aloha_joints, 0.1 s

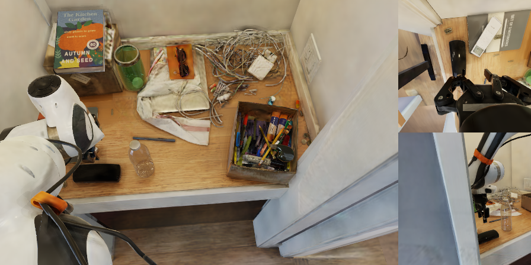R joints 24 32 -5 -107 2 140 109, 611 213 98, 3 0 -100, 100 1 3, 62. Camera 235 -110 943, 46 1 -89, 1 -100 0
[0.422, 0.560, -0.091, -1.867, 0.027, 2.445, 1.895, 0.71]

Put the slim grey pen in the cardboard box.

[0.418, 0.563, -0.092, -1.860, 0.031, 2.438, 1.889, 0.70]
